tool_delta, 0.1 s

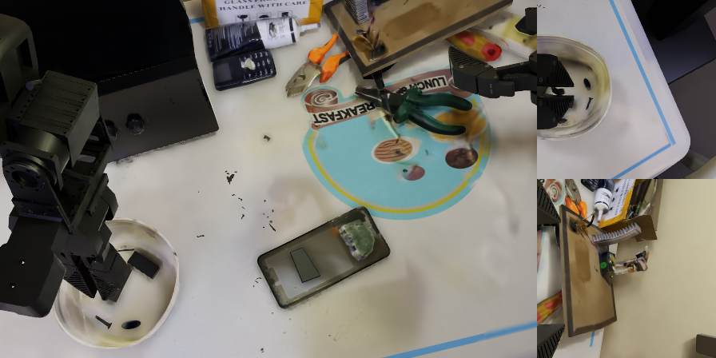R 264 637 413, -38 60 70, 88 0 48, 108. L -188 665 108, 0 96 -29, -98 6 20, 10. Camera 783, 0 94 33, 100 0 0

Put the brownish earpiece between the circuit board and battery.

L499502490499499500490
